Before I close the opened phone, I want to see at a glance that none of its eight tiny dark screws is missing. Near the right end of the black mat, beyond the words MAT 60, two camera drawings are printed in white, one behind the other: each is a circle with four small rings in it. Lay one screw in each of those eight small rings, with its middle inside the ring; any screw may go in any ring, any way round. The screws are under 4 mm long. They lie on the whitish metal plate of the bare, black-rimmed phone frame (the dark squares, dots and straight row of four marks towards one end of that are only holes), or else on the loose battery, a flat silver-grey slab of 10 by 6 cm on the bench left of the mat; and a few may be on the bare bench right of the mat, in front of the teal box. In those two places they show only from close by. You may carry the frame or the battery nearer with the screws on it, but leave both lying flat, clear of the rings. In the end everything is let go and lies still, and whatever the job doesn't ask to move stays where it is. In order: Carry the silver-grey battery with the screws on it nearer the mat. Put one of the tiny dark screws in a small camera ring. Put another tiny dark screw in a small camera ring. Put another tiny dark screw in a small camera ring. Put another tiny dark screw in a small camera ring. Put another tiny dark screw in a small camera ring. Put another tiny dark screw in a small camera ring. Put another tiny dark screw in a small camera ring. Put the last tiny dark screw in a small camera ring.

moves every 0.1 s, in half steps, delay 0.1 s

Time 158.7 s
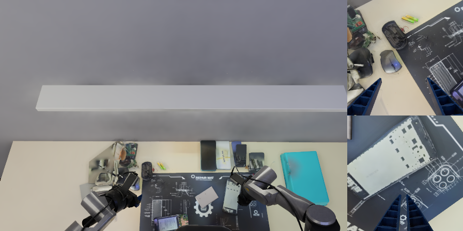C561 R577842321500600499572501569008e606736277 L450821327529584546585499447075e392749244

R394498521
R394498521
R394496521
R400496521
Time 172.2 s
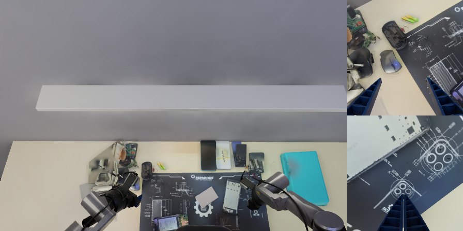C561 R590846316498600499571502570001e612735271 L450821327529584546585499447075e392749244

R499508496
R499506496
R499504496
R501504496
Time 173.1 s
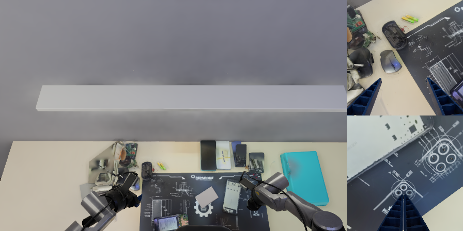C561 R590847316498600499571502570001e611736271 L450821327529584546585499447075e392749244

hold
R501500498500500500509
R501500498500500500509
R502492501501500498506
R502484501
R498480499500500500540
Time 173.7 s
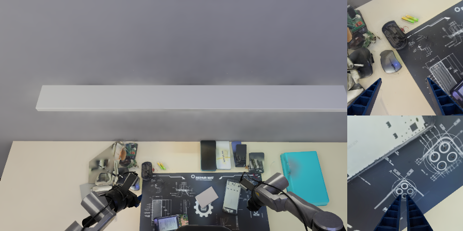C561 R590846315499600498571502570008e612735271 L450821327529584546585499447075e392749244

R496480499502500501540
R493472494502500501540
R490464491502500501540
R490460491502500501540
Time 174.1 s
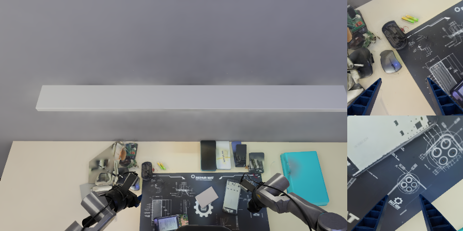C561 R589842312499600498572502570062e614732269 L450821327529584546585499447075e392749244

R491460489502500501531
R493468494502500501516
R494476498502498501505
R495484503
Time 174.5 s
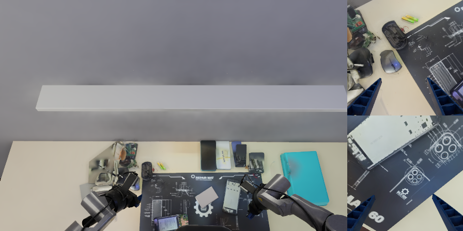C561 R588836309499600498572502570100e617728267 L450821327529584546585499447075e392749244

R498492506
R500496508
R500496506
R500496506
R500496506
R498496506
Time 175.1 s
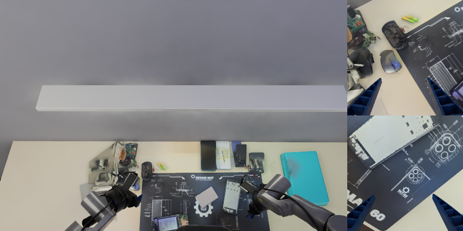C561 R587835309499600498571502570100e617727267 L450821327529584546585499447075e392749244

R499498504
hold
hold
hold
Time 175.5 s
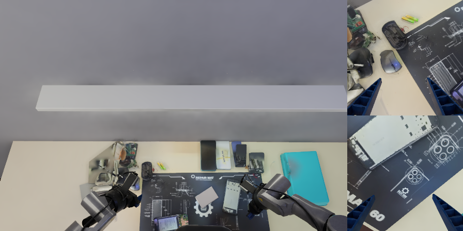C561 R587835310499600499571502570100e617727267 L450821327529584546585499447075e392749244

hold
hold
hold
hold
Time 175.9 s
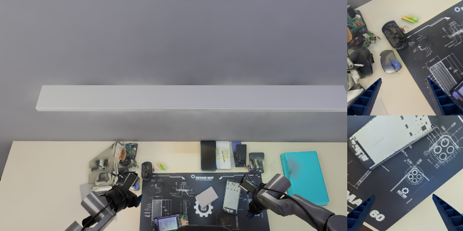C561 R587835310499600499571502570100e617727267 L450821327529584546585499447075e392749244

hold
hold
hold
hold
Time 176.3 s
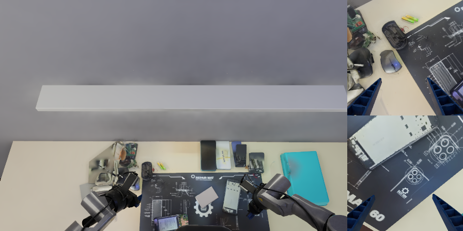C561 R587835310499600499571502570100e617727267 L450821327529584546585499447075e392749244

hold
hold
hold
hold
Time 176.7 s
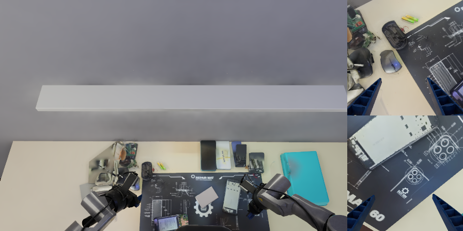C561 R587835310499600499571502570101e617727267 L450821327529584546585499447075e392749244

done
